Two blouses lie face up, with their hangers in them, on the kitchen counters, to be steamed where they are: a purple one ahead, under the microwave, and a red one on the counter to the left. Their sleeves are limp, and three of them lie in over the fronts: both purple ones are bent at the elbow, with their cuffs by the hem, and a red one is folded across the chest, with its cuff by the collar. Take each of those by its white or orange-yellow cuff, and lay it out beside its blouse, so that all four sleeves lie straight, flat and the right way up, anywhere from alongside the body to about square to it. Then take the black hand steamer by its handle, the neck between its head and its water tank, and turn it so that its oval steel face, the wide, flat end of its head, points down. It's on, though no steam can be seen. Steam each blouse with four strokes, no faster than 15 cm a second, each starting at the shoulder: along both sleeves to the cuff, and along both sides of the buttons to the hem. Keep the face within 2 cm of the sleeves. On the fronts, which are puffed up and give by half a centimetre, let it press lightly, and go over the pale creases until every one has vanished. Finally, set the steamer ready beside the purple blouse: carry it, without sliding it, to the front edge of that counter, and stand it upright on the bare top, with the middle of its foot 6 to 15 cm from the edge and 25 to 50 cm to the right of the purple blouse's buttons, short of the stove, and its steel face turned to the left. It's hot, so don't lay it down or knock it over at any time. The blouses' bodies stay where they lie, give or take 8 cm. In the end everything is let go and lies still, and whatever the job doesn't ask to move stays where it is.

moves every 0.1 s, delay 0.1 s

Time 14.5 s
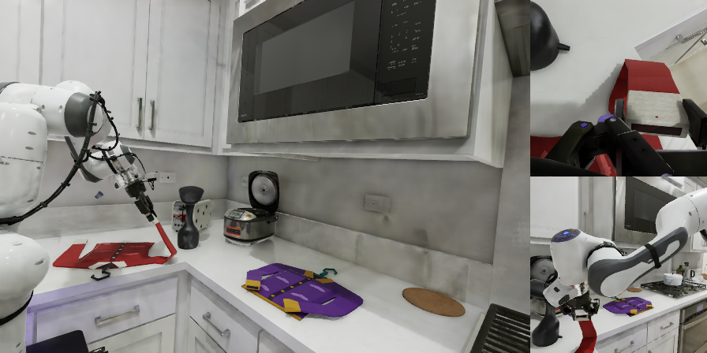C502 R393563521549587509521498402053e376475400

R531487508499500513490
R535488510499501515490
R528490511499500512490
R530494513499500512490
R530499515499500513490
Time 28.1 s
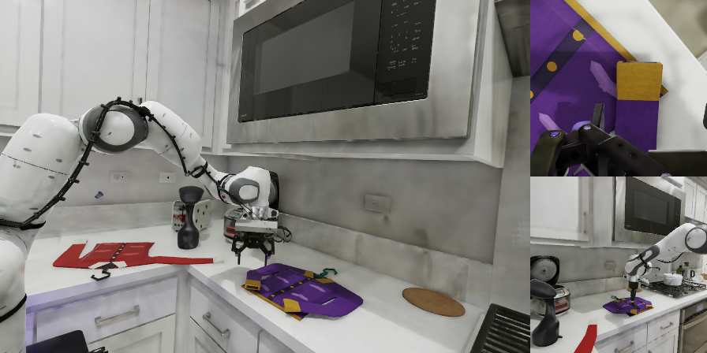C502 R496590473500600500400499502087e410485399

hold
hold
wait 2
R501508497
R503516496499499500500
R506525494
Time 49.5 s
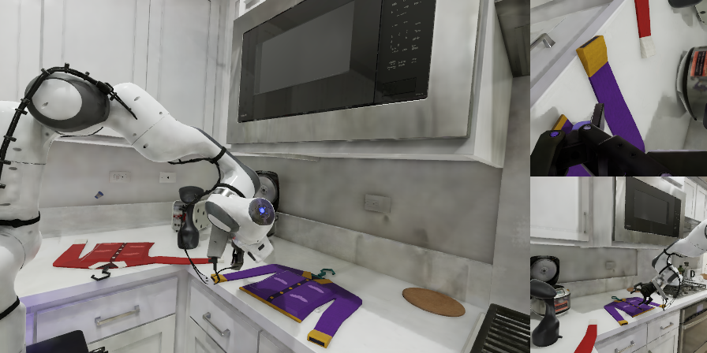C502 R477575476474553581505417556087e401476383

R462486533505509518500
R465486530504509517500
R464486531504509518500
R463486532504509519500
R466487529503508517500
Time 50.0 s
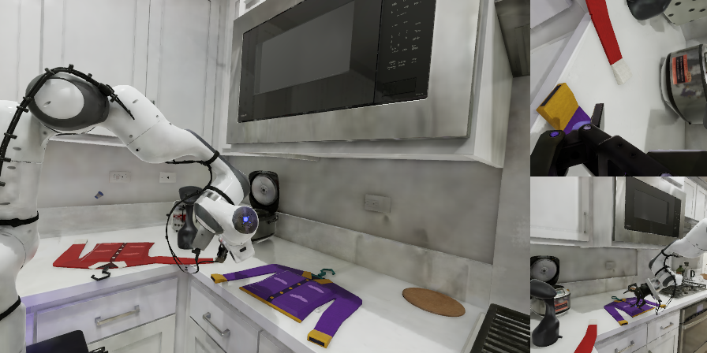C502 R466572488473542587527417549087e398475384

R465487531503508518500
R465487532503509519500
R467487529503508518500
R466487530502508518500
R465486531502508519500
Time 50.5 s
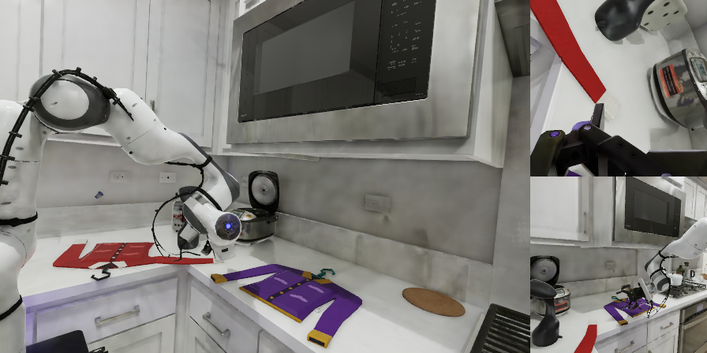C502 R455570499474532591548423541087e396475386

R468486529502507518500
R466486530502507519500
R465486531501507520500
R469487528501507519500
R467487530501506519500
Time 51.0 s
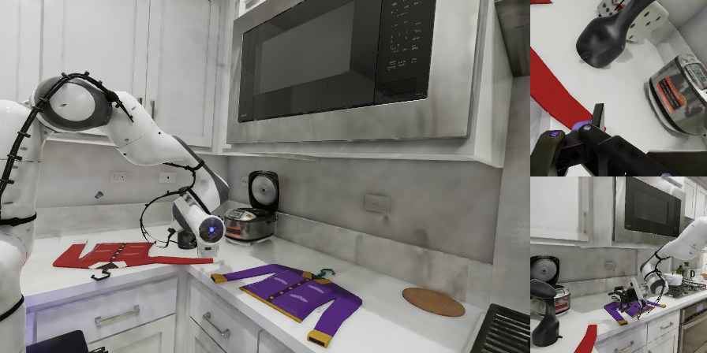C502 R445567511476524594567434534087e394475388

R466486532501507520500
R470487529501506519500
R468488531501506520500
R468488533501506521500
R472490530500506519500
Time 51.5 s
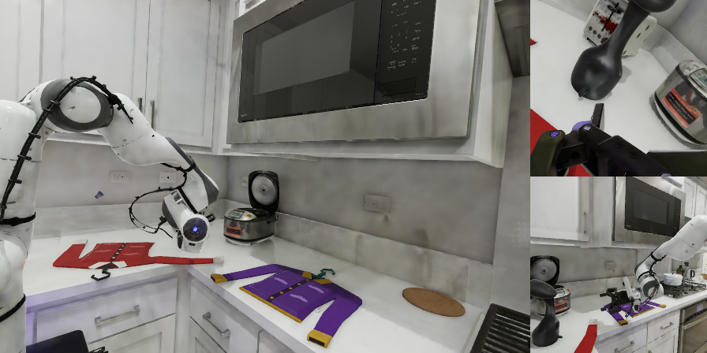C502 R434564522480517596583450526087e391475391

R471491534500506520500
R471490537500506522500
R475490536500505520500
R476490540500505520500
R478490541501505520500
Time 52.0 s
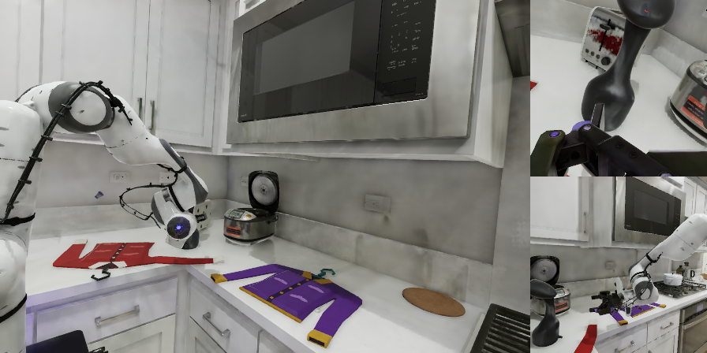C502 R423563531483514598593470520087e390475393

R480490541501505519500
R486493532501504515500
R490494530500503513500
R494494527500503512500
R494493527500503512500
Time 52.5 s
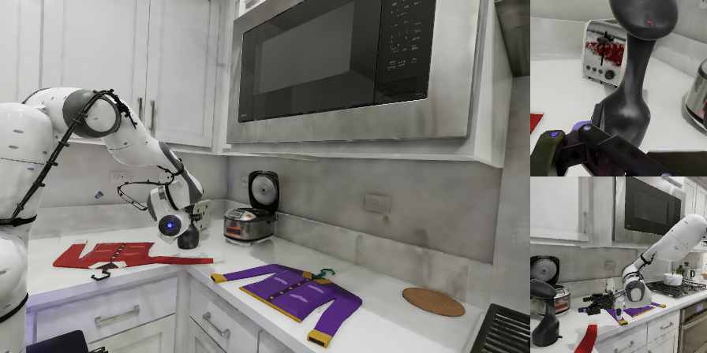C502 R418562540487512598598485515087e391477397

R494493526501503511500
R494493524501502510500
R494493522501502509500
R495493520501502509500
R495492520501502508500
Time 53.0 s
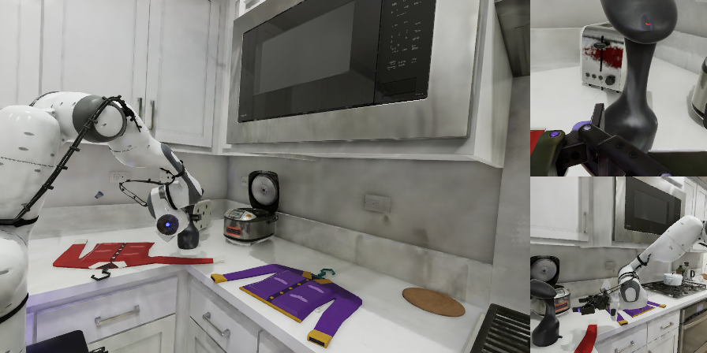C502 R416562545489511599599493512087e392478400

R495492520500501508500
R496492517500501507500
R497492514501500506500
R498492512501500505500
R498493510501500504500
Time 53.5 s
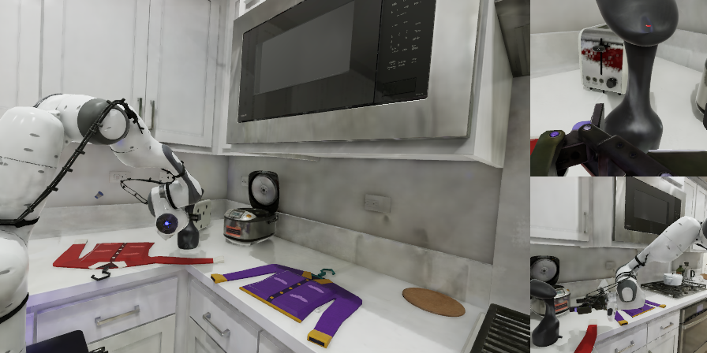C502 R415562548489511599599496511087e393479402

R498492510501500504500
R498492510501500504500
R498493508501500503500
R499496506
R500499503
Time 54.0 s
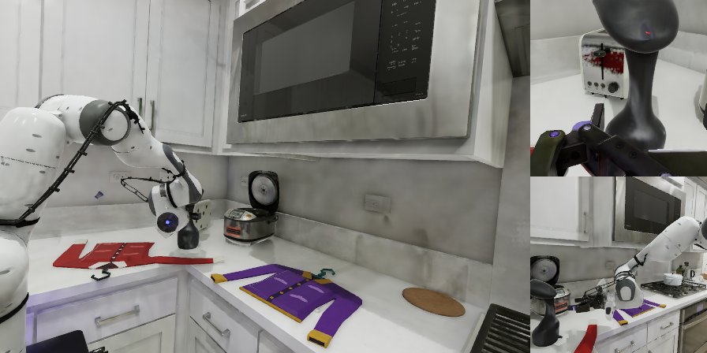C502 R414560550488510599599499512087e393479402

hold
hold
hold
hold
hold
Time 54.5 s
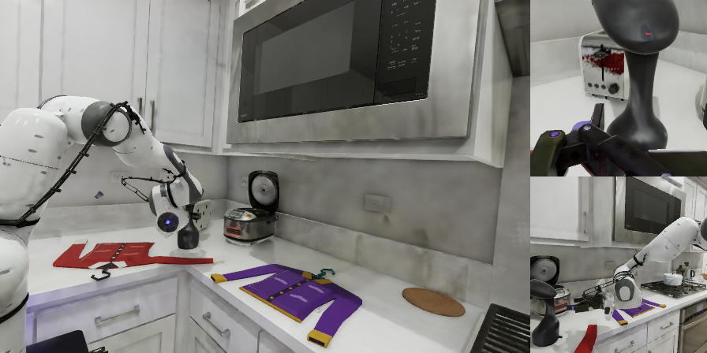C502 R415560550489510599599500511087e394480404

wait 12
R498507511
R496515524500499499500
R496517528
R495522539500498500500
R495523546
R497520540
R497516540
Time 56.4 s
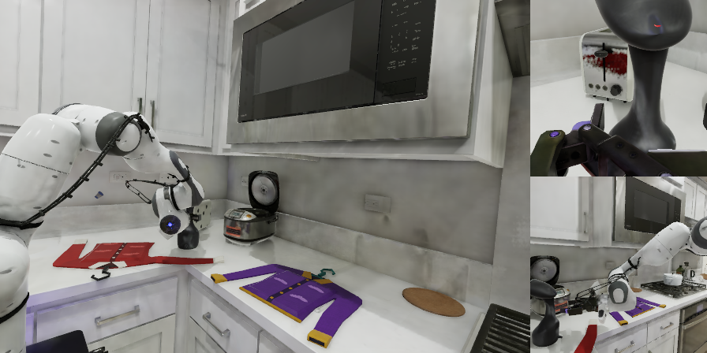C502 R412565560487509599599500513087e398485410

R498513538
R498510536
R497509533
R497509529
R498509526
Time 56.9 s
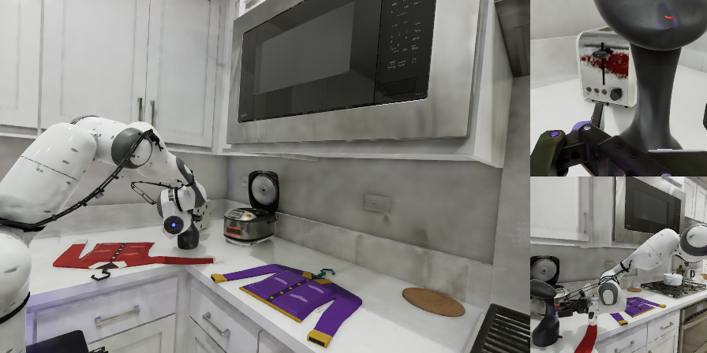C502 R411566570487509599599500513087e401491417

R499509522
R499508517
R499508516
R498508515
R498508516
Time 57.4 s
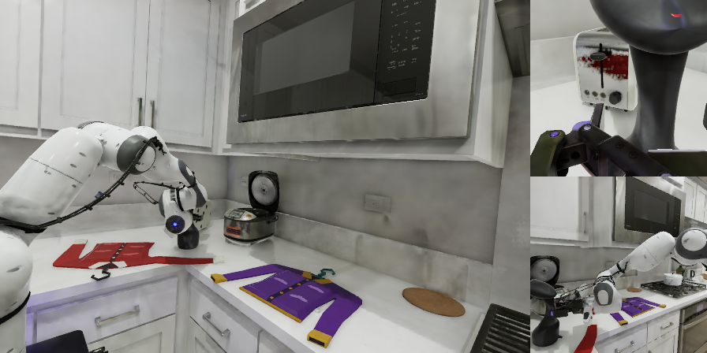C502 R411567574487509599599501513087e402494420

R497508517
R498508514
R498508511
R499508508
R499508507
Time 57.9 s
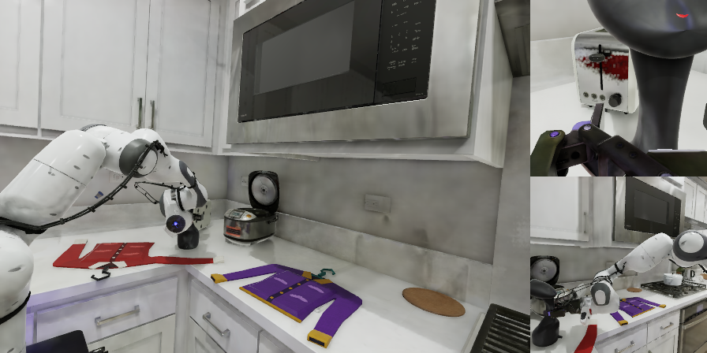C502 R411567577487509599599501513087e403495422

R498508506
R498507506
R498507506
R500505504
R501503503
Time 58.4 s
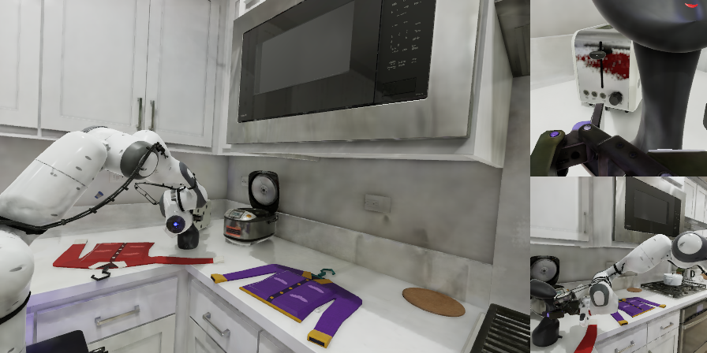C502 R410569578487510599599500513087e403496423

hold
hold
hold
R499499498
R499499498
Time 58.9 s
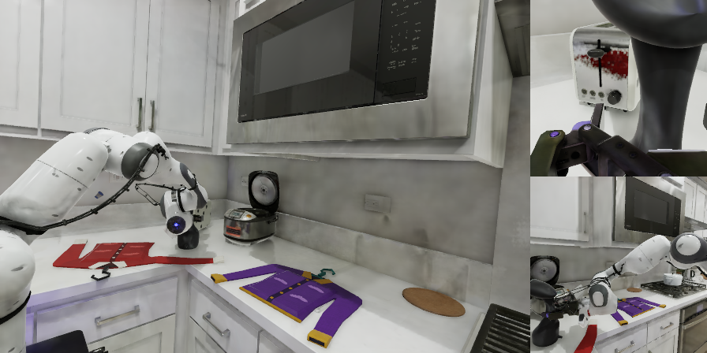C502 R411569579487510599599500513087e403497424

R499499498
R499499498
R499499498
R499499498
R499499498
R499499498
R499499498
R499499498
R499499498
R499499498
R499499498
R499500498500500500460
R499500498500500500460
R500500499500500500460
R500500499500500500460
R500500500500500500460
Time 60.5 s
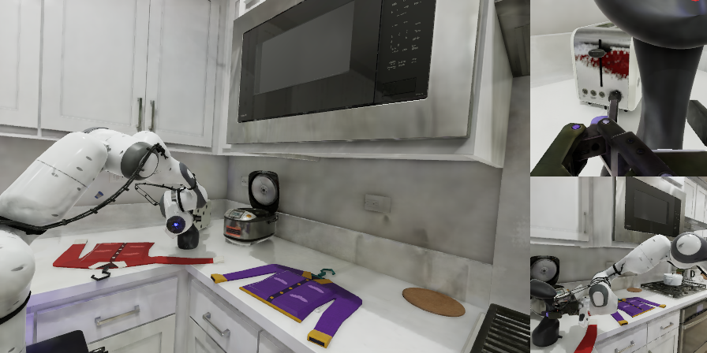C502 R410569578487510599599499513053e403497424

R501500500500500500460
R499500500500500500460
R499500500500500500460
R499500500500500500460
hold
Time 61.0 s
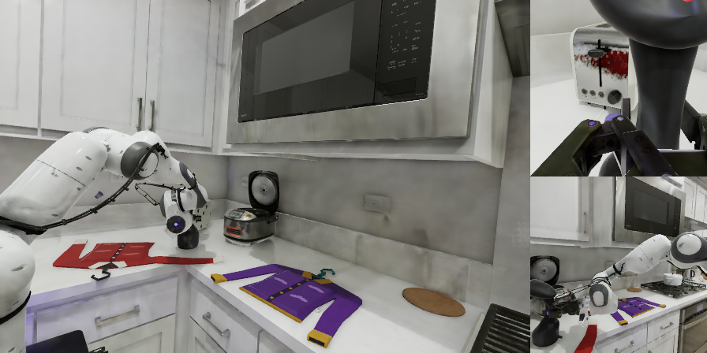C502 R411569578487510599599499513043e403497423

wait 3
R499493498500496500490
R499486496500493500490
R499484492500486500490
R500482489500480501490
R501481486501476502490
R502481485502475503490
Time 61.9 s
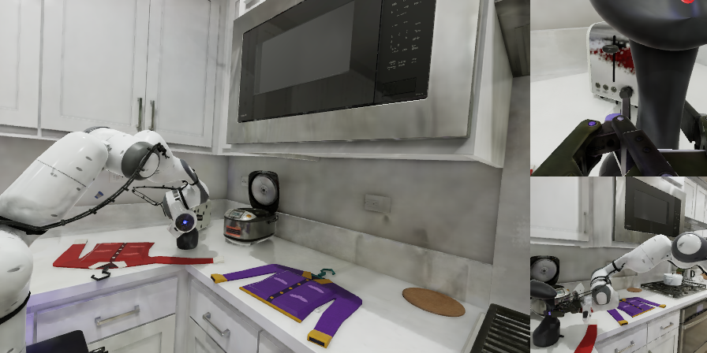C502 R410569576471513595595498530043e405497422

R501481485503474503490
R500480487503474504490
R499480489503473505490
R500480492503473505490
R502480495503473505490
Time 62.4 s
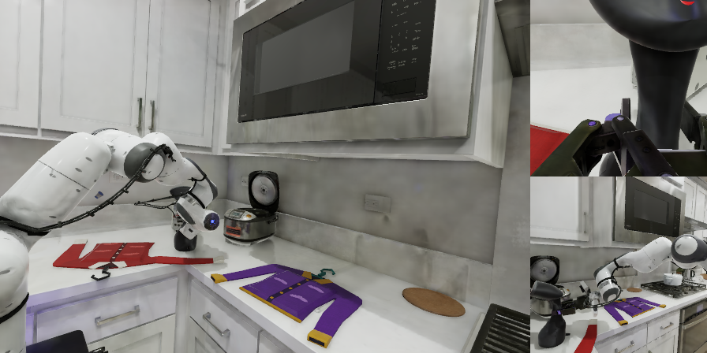C502 R409569568442515580581498558043e411499420

R503480496503473505490
R505480497503473505490
R506480497503473505490
R507480496502473505490
R508480497502474506490
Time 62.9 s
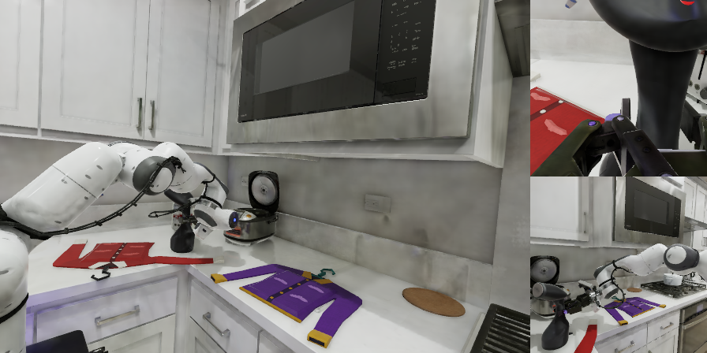C502 R407569562419514558558499581043e417508424

R508480500502480505490
R508483503501484505490
R507486503501487504490
R505488502501487504490
R506490500501487503490
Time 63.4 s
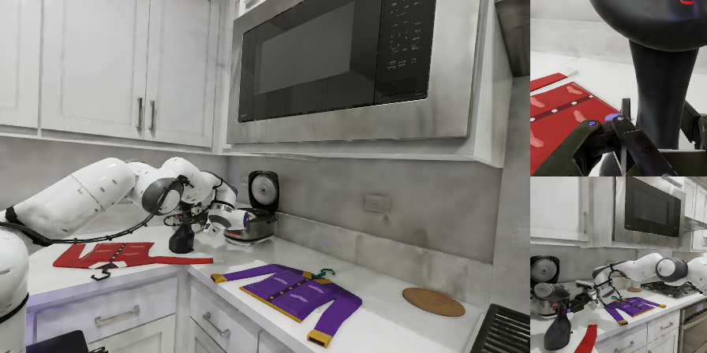C502 R407569560410512541541499591043e421520429

R507490501500491503490
R508490502500494503490
R508491502500496502490
R507491501500497502490
R507491501
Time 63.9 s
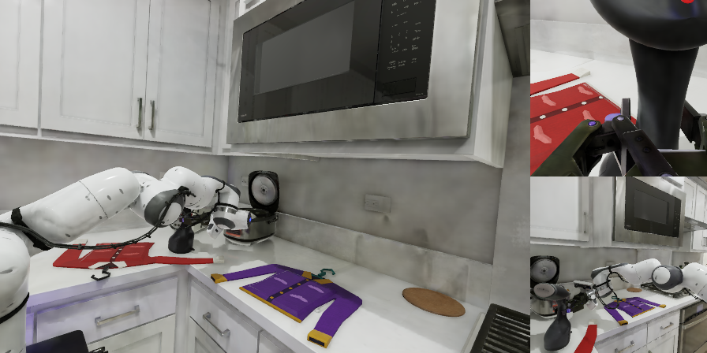C502 R407569560407511535535499594043e421528432

R507491500
R507491500
R507491500
R506491501
R505491502
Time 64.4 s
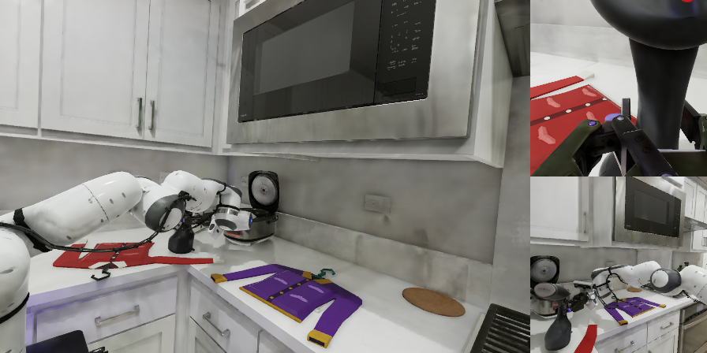C502 R408569560406509533533501594043e421531433

R503491502
R501491502
R499492502
R498493502
R498494501
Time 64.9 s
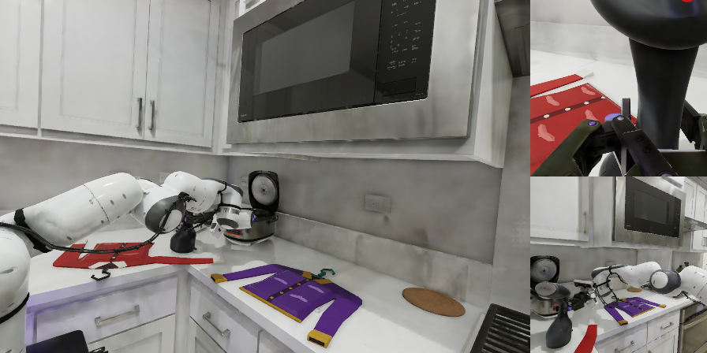C502 R409568560406510533533500594043e421532434

R499496500
R499496500
R500497500
R500497500
R500499500
R500501500
R500503499
R500505499
R500506499
R500507499
R500507499
R500506499
R500506499500501500540
R500505499500501500540
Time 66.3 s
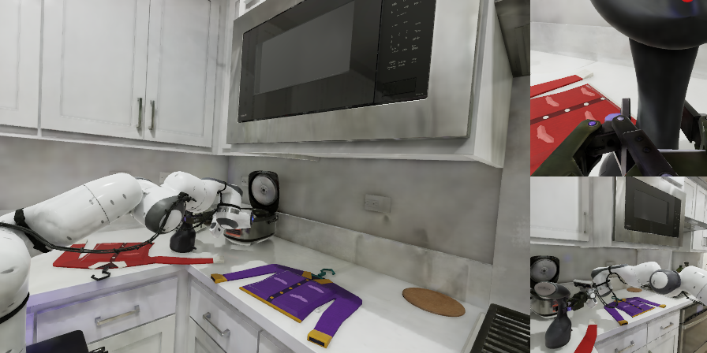C502 R409568561406510533533500594043e421532434

R500505500500501500540
R502513498499500498536
R502520497498500497526
R501521497498500497517
R501519497498500497508
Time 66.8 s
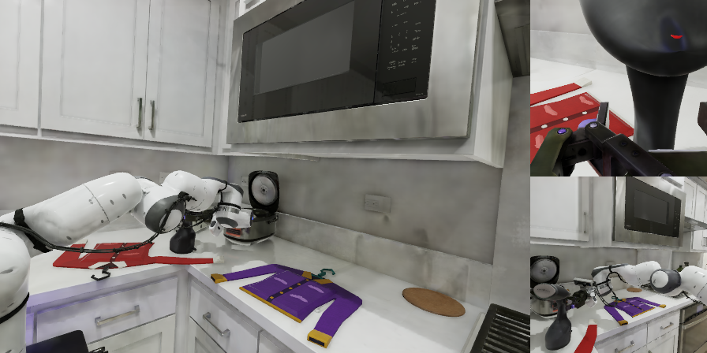C502 R409565561406507534534500594087e422531434

R500515499499500497500
R500509501
R500504502
R500501502
R500500502
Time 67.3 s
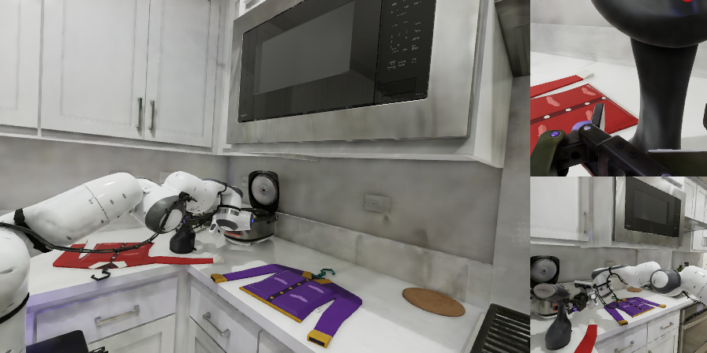C502 R409569560406509533534501594087e422531433

hold
hold
R507496499501505500500
R515493496501510499500
R516491493502517500500
R514487488502522501500
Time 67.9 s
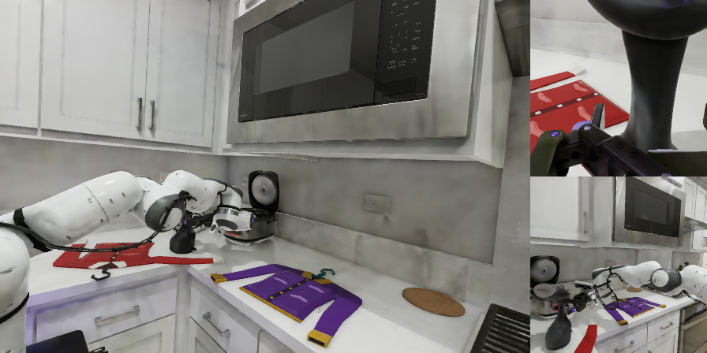C502 R413570562409510541541498591087e422526431

R508488484502525501500
R501490480501527501500
R496493477500527500500
R493495475499528500500
R492496474499528500500
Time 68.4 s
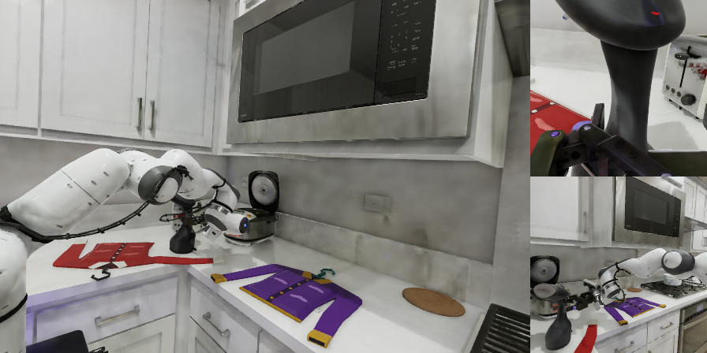C502 R418567562425507566566494575087e420509422

R493497473499528500500
R493497473500527500500
R493496474500527500500
R494495474500527500500
R494494476500527499500
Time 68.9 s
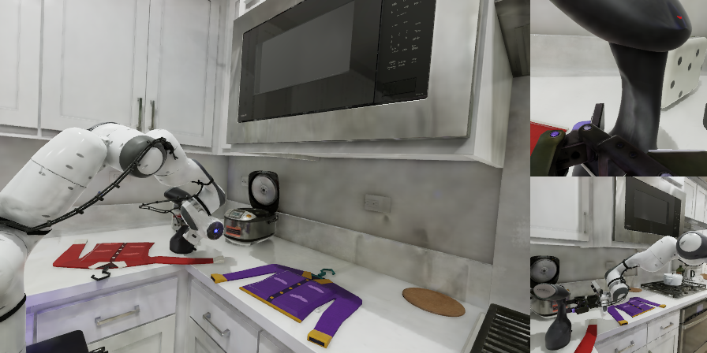C502 R417566558456505590590493544087e411492412

R495494479500519499500
R495494480500515500500
R498493482501513500500
R500492484501514501500
R498492485501513501500
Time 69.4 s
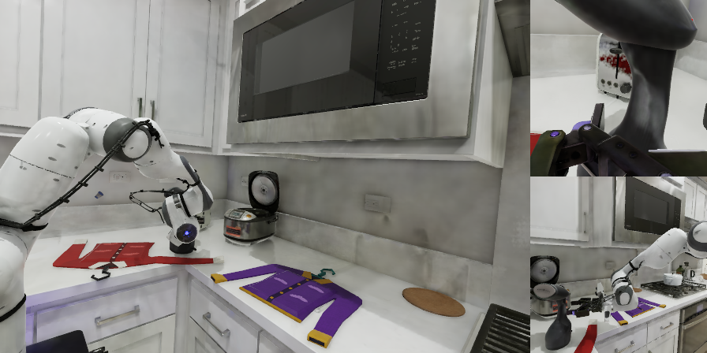C502 R416566553477505597597491524087e404485407

R498492487501511501500
R498492490501507500500
R499493493500504500500
R500493495
R500493497
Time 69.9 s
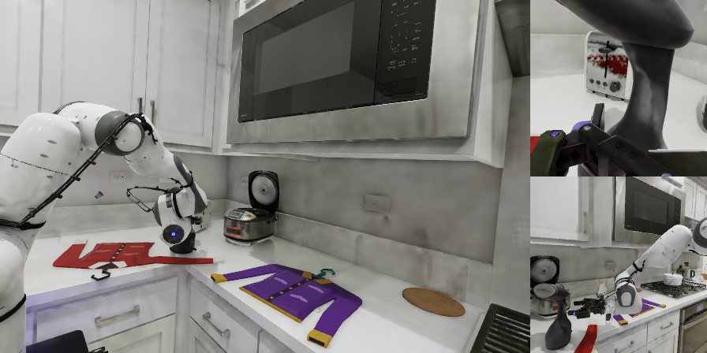C502 R415566550484505599598490517087e401483405

R500493498
R499494498
R499496498
R500498498
hold
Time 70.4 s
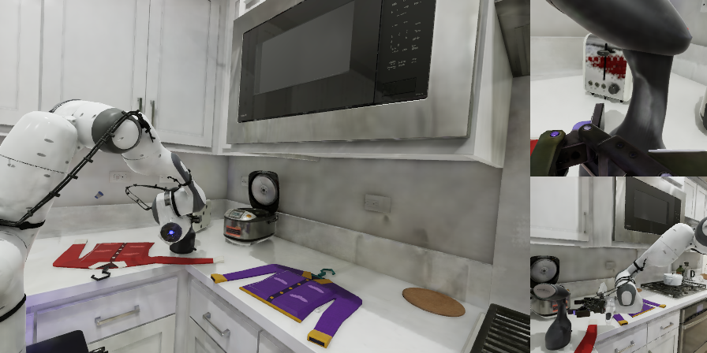C502 R415564550485505599598491515087e400482404

hold
hold
hold
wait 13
R498511510501498501500
R496522518501496501500
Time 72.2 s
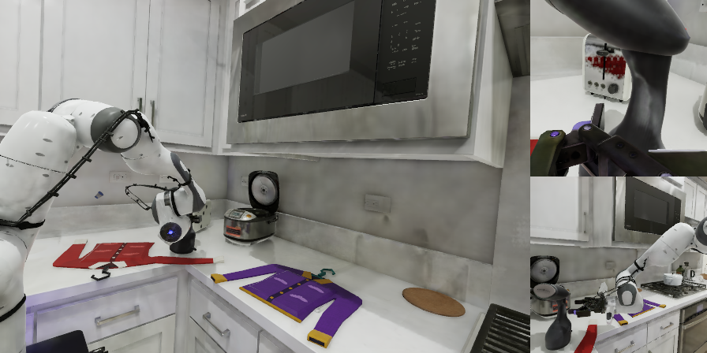C502 R415564549486505599599491515087e401483404

R495521529501496501500
R493518538501496500500
R495511533501497499500
R495507533
R496506530
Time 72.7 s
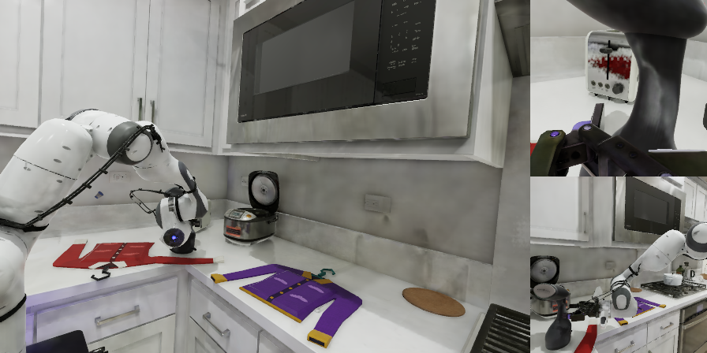C502 R413569558483503598598494517087e405488410

R496504527499499497500
R496504525499499497500
R497505522
R498505520
R499505517
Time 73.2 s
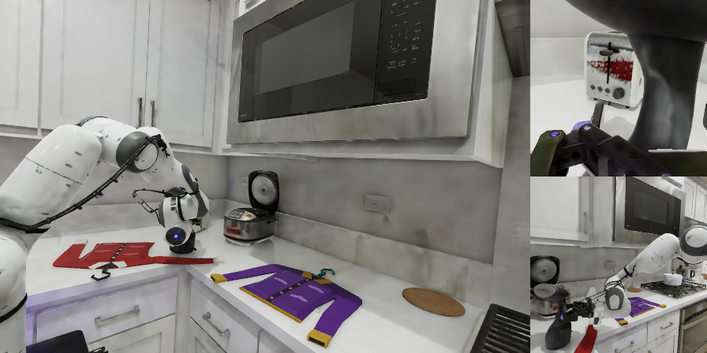C502 R412569564482502598598493518087e407491414

R499505516
R498505515
R498505515
R498505514
R499504511
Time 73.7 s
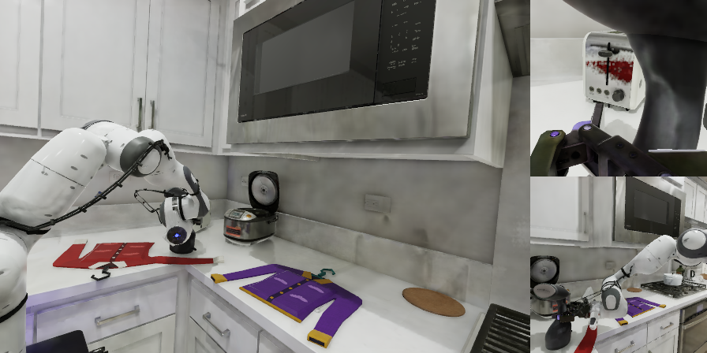C502 R411569568482502598598493518087e408494416

R499504508
R500504506
R499504505
R499504505
R499503505
